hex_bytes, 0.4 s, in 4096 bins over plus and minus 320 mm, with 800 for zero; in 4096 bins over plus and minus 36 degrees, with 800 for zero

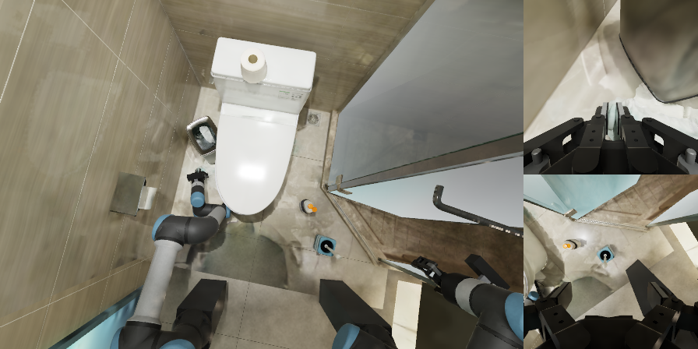R 468 742 -199, 0 100 0, 66 0 -75, 85. L -404 1585 217, -19 71 67, 98 7 20, 9. Camera 1642, 0 99 12, 100 0 0

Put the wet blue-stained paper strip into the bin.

8008008008008008000038BE8636DD7278E094BFFF
